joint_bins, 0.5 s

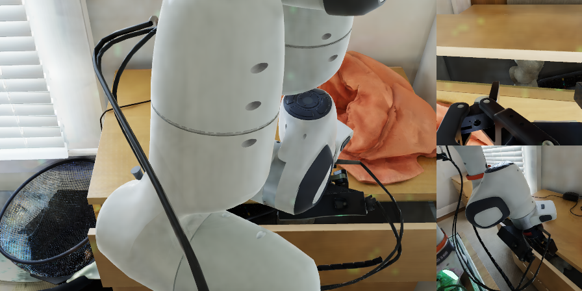R joints -33 9 1 -169 -2 196 -28, 331 -208 46, 25 -16 -95, 7 99 -15, 84. Camera -316 -3 820, 73 -3 -69, -4 -100 0

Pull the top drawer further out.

134 176 131 154 138 150 127 39
